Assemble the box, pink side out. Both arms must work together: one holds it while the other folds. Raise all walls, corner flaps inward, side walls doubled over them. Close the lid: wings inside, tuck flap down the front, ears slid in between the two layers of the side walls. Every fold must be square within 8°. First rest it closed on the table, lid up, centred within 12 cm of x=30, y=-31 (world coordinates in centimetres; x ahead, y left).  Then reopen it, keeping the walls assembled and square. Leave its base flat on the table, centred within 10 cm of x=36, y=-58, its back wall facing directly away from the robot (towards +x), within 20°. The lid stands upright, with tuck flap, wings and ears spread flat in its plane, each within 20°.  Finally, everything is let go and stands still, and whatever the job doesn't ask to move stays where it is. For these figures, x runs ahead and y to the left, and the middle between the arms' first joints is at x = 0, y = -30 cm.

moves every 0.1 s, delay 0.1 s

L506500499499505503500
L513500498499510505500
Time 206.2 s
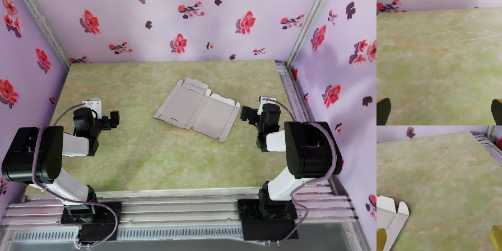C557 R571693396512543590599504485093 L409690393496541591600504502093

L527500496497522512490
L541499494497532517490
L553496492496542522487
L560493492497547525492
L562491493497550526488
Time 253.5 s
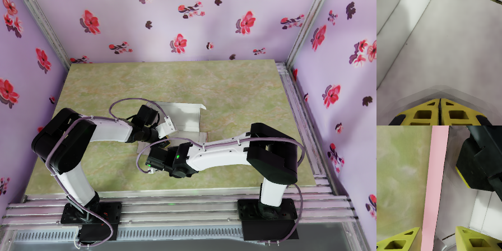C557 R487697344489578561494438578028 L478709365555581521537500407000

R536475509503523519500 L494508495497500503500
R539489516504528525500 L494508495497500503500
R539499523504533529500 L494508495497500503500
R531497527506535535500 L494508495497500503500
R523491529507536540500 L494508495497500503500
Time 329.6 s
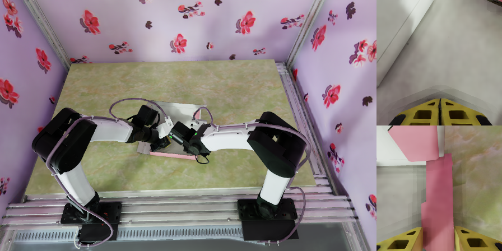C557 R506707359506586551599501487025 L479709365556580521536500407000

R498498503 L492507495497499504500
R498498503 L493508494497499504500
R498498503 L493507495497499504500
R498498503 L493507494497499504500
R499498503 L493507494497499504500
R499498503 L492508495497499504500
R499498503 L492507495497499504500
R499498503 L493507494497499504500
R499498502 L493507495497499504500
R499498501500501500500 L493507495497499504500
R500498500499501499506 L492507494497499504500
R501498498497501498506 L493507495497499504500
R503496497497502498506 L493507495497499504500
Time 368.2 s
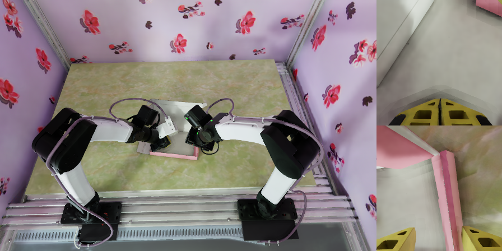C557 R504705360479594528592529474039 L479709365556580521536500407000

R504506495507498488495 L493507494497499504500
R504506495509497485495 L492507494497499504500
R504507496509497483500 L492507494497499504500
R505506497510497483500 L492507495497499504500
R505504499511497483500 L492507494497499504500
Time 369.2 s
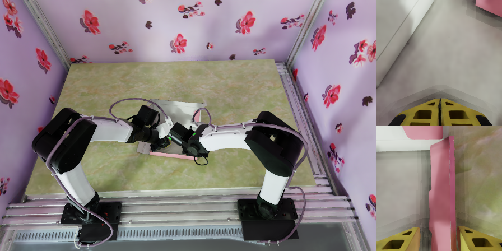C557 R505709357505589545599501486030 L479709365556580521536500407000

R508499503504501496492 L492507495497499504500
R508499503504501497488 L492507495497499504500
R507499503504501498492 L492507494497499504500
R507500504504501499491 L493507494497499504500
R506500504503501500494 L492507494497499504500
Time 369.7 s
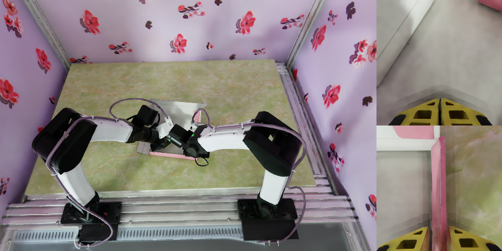C557 R507709356510588546599496486014 L479709365556580521536500407000

R505501504503500501495 L492507495497499504500
R504500504503500502500 L492507495497499504500
R503500504503500502500 L493507494497499504500
R502500503503500502500 L492507494497499504500
R502500503503500502500 L492507495497499504500
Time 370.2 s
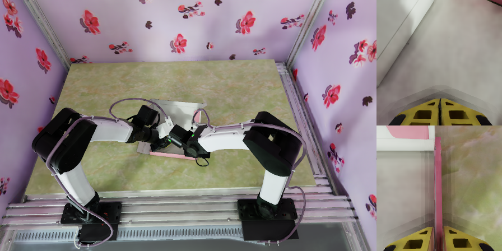C557 R507709356511588546599495486007 L479709365556580521536500407000

R502500503503500502500 L492508494497499504500
R501500503503500502500 L492507495497499504500
R501500503503500502500 L492507494497499504500
R502500503503500502500 L493507494497499504500
R502500503503500501500 L492507494497499504500
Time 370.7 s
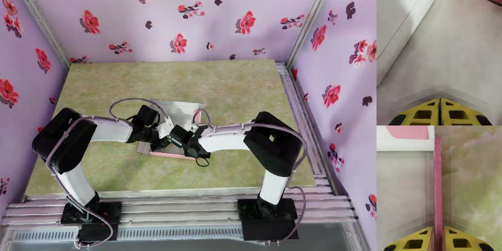C557 R507709356510588547599496486007 L479709365556580521536500407000

R501500503 L492507494497499504500
R501500503 L492507494497499504500
R502500503 L492508494497499504500
R502500503 L492507494497499504500
R502500503 L492507494497499504500
R502500503 L492507494497499504500
R501500503 L492507494497499504500
R501500503 L492507495497499504500
R501500503 L492507495497499504500
R501500503 L492507494497499504500
R501500503 L493507494497499504500
R501500503 L492507494497499504500
R502500503502500501494 L492507495497499504500
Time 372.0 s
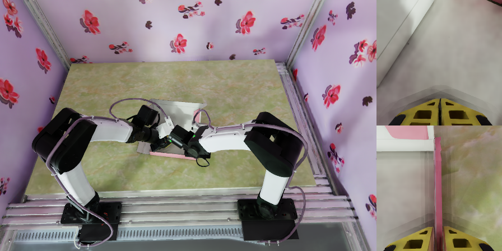C557 R507709356510588547599496486007 L479709365556580521536500407000

R502500503502500501494 L492507494497499504500
R501500503502500501495 L492507494497499504500
R500500502502500501495 L492507494497499504500
R500500503502500501495 L492507495497499504500
R500500502 L492507494497499504500
R501500503 L493507494497499504500
R500500503502500501507 L492507495497499504500
R501500503 L492507495497499504500
R500500502 L492507495497499504500
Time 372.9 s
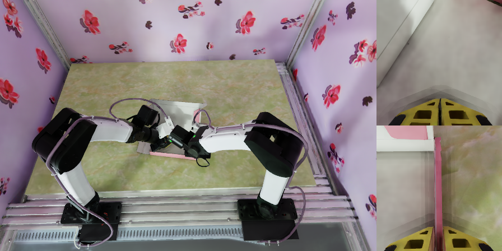C557 R508709356510588547599496486006 L479709365556580521536500407000

R500500502 L492508494497499504500
R500500503 L492507494497499504500
R501500503502500501514 L492507494497499504500
R501500503 L492507495497499504500
R501500502501500500496 L492508494497499504500
R504500500500500498490 L492507494497499504500
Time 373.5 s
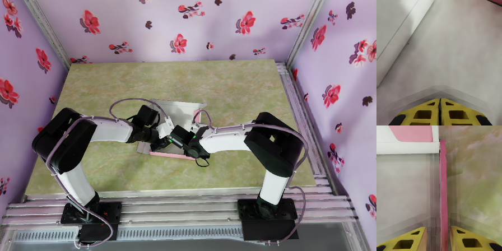C557 R507709357508587549599499486016 L479709365556580521536500407000

R503499499 L492507494497499504500
R501499500 L492507495497499504500
L492507494497499504500
L493507494497499504500
R501499500500500500508 L492507494497499504500
R501499500500500500508 L492506494497499504500
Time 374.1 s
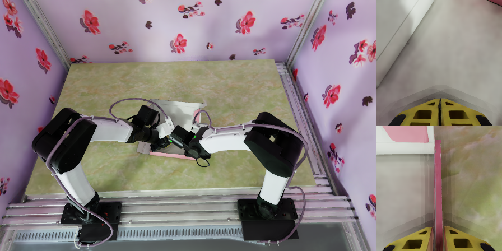C557 R507710357509587549599498486010 L479709365556580521536500407000

R501499500500500500512 L492499494497499504500
R501498499500500500508 L493491494497499504500
R501491498500500500505 L492477495497499504500
R501484497 L492463495497499503500
R500470494 L496452497
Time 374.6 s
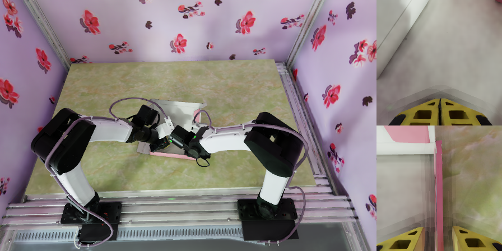C557 R507709357509587549599498486023 L477709363552583519537498407000

R499458493 L502440505502500498500
R498455493 L508439513506500495500
R500458491499499499500 L511442518509500493500
R500474491499492497500 L505452516507493489514
R500485493499485496500 L500458515504487487508
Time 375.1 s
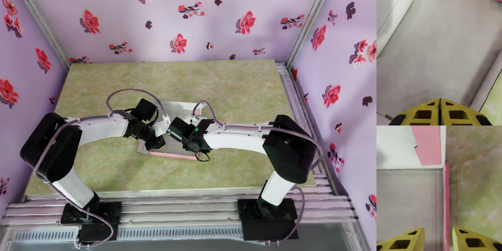C557 R505695357505586551599501488023 L474701359546588511538492408003

R492493497499471497492 L491458515500476481513
R487498500500459497492 L482460513495466477507
R480501503501450499490 L478460512492459472517
R473499508502446501494 L482457515492456469512
R467496509503443504494 L484454518493455468518
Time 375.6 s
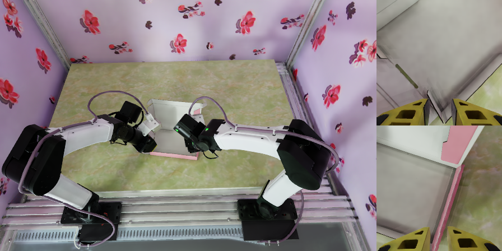C557 R505695357488588547595497531011 L460700357548585519571474435026

R463495508504441505500 L485454519493455467513
R464501505504446506493 L482459523493459470515
R465508502504452506500 L480464526492464472509
R467524499502465504500 L482472531493477478507
R471536498501477503500 L485479531494489483500
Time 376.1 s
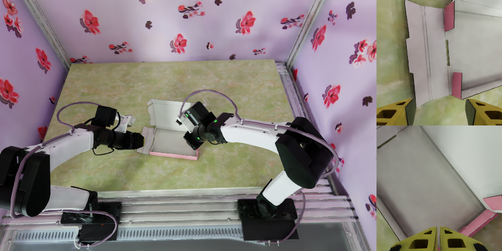C557 R498696361463586535567498574000 L447697359553580530585450484047

R476535498501486504500 L495484526498499487500
R480530499501492504500 L503481525505503490500
R482516501501495505500 L510482522511505491500
R483507502501496506500 L512486522513504492500
R486503499500496505500 L513492523514503493500
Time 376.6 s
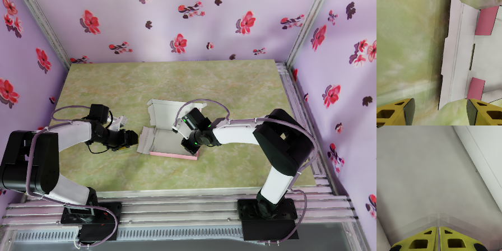C557 R495707361460586531557497582000 L442703361555581521582443500049

R488504497499496504500 L513495523515503493500
R491506496498497503500 L512492524515502493500
R491506496498497502500 L511491523513502494500
R500500500500500500500 L500500500500500500500
R500500500 L500500500500500500500
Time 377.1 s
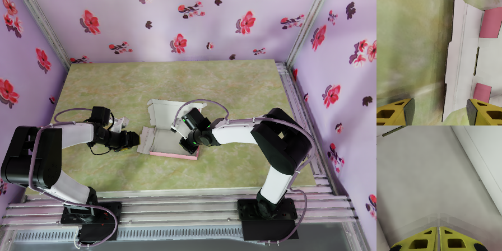C557 R493707361457585531556498583000 L443706362557579523581442498049

R501498501 L499494499
R501498501 L499494499
R501498501 L499494499
R501498501 L499495499
R501498501 L499494499
R501498501 L499495499
R501498502 L499495499
R501498502 L499494499
R501501501500500501500 L499492499
R501503500 L499490499
R500507500 L499485499
R500510501 L499479499
R499511502 L500478502501500500500
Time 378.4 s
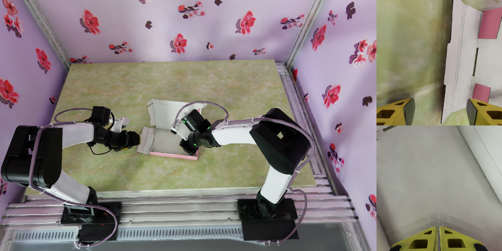C557 R493709361457585530555498583000 L443706362557579522581442499049

R499512501 L501476507505500499500
R500513501 L506476517510501497500
R500512501 L509477524515502495500
R500509501 L511477527517502494500
R500508501 L513477529518502494500
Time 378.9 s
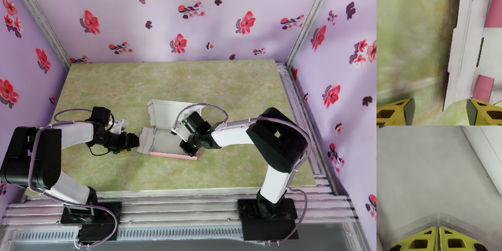C557 R492711361456584531555498583000 L443706359556581518582443501049

R501507500 L511477528517502494500
R501507500 L510477525515501494500
R501507500 L508478524513501494500
R501507500 L507478522513500494500
R501506500 L507478522512501495500
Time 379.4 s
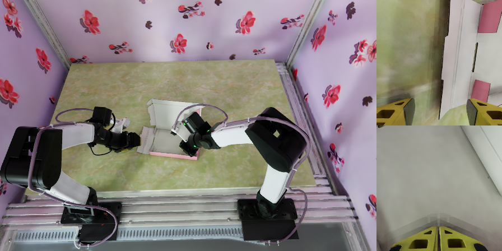C557 R492711361456584531555498583000 L444706361557579521581442498049

R501504499 L508478522512501495500
R501504498 L507478520511501495500
R501504498 L507480518510501495500
R502504498 L505482515508501496500
R502504498 L503485512507500497500
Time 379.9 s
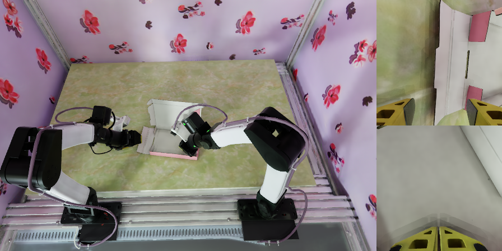C557 R492712361455584532555498583000 L446703364560576526579440493049

R501504497 L502489508504500499500
R501504497 L500495503
R501504497
R502504497 L499502498
R502503497 L499503497
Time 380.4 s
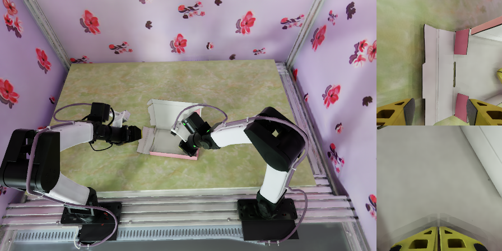C557 R492712361455584532555498583000 L446700367561574529578439490049

R502503497 L499503497
R502503497 L499503497
R502504497 L499503497
R502503497 L499503497
R502504497 L499503498
R502503497 L499503498
R502504497 L499502498
R502504497 L499502498
R502504497 L499502499
R501503497
R501504497
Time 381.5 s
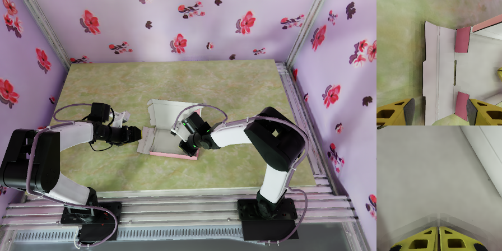C557 R492712361455584532555498583000 L446700366561574529579439491049

R502504497 L500504500
R502503497 L500506500
R502504497 L500512500
R502504497 L501518500
R502504497 L501520500500499500495
R502504497 L501519499500499500495
R502503497 L503513500
R502504497 L504509501
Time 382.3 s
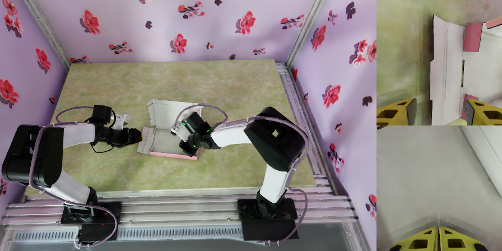C557 R492712361455584532555498583000 L446705366561574528578438492045

R502503497 L507507500
R502504497 L509508498
R502503497 L510509497
R502503497 L510509497
R502503497 L506507498
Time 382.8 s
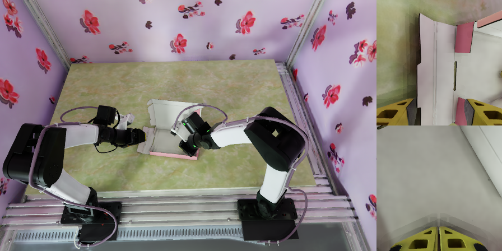C557 R492712361455584532555498583000 L450704366562573528578438491045

R502504497 L504505499
R501503497 L502500500
R502503497 L503495500502498502500
R502503497 L505489500504498502495
R502503497 L507484499505497502495
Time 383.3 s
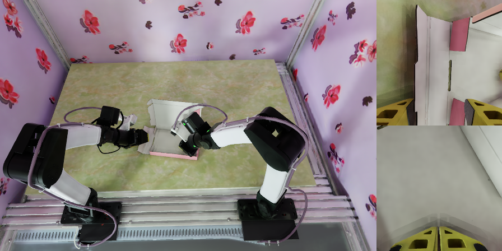C557 R492712361455584532555498583000 L453704365561574527578438492044

R501503497 L509484499506496502500
R502504497 L510487498505495503500
R502503497 L511492497505494503500
R502504497 L511495497505494504500
R502504497 L511497499506493503500
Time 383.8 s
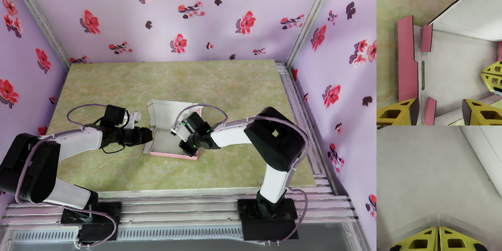C557 R492712361455584532555498583000 L460697363560573532579440489041

R502503497 L512497502507493503500
R502504497 L513498504507493502500
R502504497 L513498505508493501500
R502503497 L512500507507493500500
R502503497 L511502507506494500500
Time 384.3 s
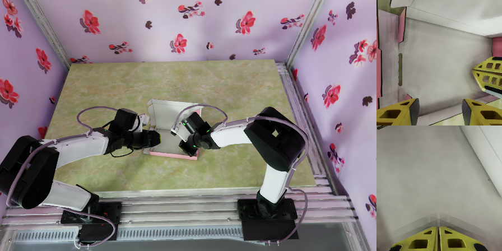C557 R492712361455584532555498583000 L467697360557574536581442490041

R502504497 L509502508506495500500
R502504497 L507505507505495500500
R502503497 L502503508504496500500
R502503497 L498500507504496501500
R502504497 L490497508504497501500
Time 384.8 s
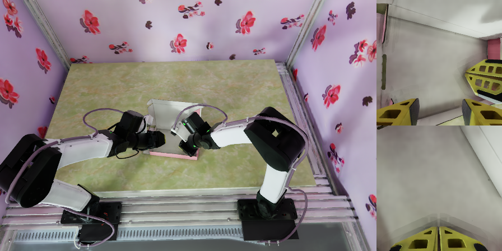C557 R492712361455584532555498583000 L470697361557573538581442490041

R502504497 L484494509504497501500
R501503497 L476495508503498501494
R502503497 L469497507503499501494
R502503497 L473501504503501500495
R502503497 L479506498502503500500
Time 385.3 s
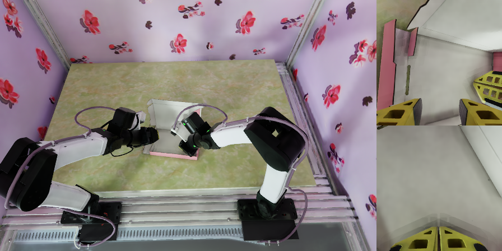C557 R492712361455584532555498583000 L462695365554572543582443494035

R502503497 L490507494501505500500
R502504497 L497503494501505500500
R502504497 L500501495502504500500
R502504497 L500500496502503500500
R502504497 L499500497502502500500
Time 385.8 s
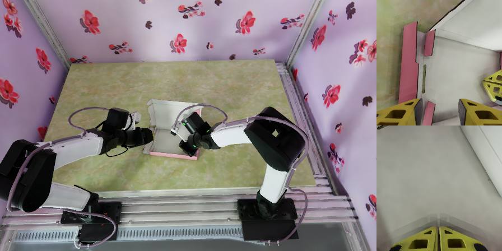C557 R492712361455584532555498583000 L459697364554573542582443493034

R502504497 L499500497
R502503497 L499500497
R502504497 L500500499
R502503497
R502503497 L500499502
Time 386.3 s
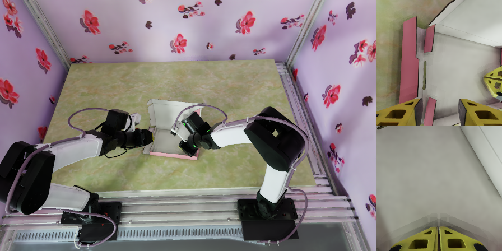C557 R492712361455584532555498583000 L458697363554573541582444491034

R502504497 L500499502
R502504497 L500499502
R502504497 L501499502
R501504497 L501498503
R501504497 L501498502
R502504497
R502504497
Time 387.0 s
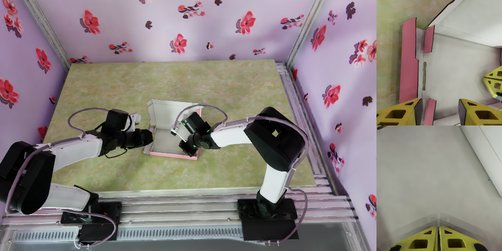C557 R492712361455584532555498583000 L458697363555573542582444491034

R502503497
R502503497 L499498501
R502503497 L497495501
R502504497 L495493501500500503500
R502503497 L493491501501500506500
R502503497 L493494500501501513500
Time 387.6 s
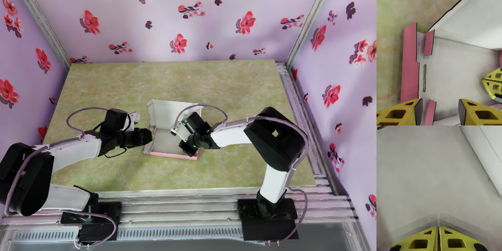C557 R492712361455584532555498583000 L458696364555572543582444490034

R502503497 L493496502502500520500
R502504497 L492498503503500526500
R502504497 L491502502503499530500
R502503497 L486506502503497533500
R502503497 L483509502502496535500
